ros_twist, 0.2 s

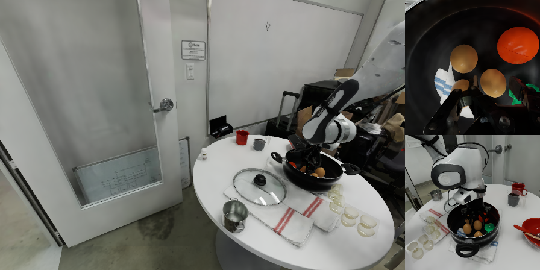R 561 -122 45, 0 0 -100, 68 -74 0, 52. Camera 334 707 582, 72 -53 -45, -59 -81 1

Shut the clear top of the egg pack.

twist: {linear: {x: 0.000, y: 0.000, z: 0.000}, angular: {x: 0.00, y: 0.00, z: 0.00}}
gripper: {position: 0.051}
